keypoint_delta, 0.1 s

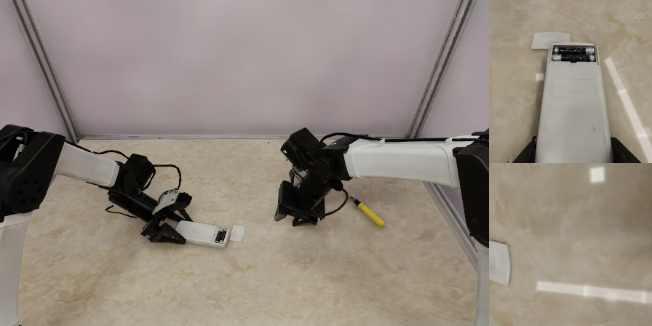R 97 594 500, -34 93 17, 93 35 -7, 40. L -150 656 515, 79 59 -15, -17 -2 -98, 54. Camera 670, 0 65 76, 100 0 0

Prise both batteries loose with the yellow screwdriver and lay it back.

R533490500500493526500490543 L505476474509502543494499464
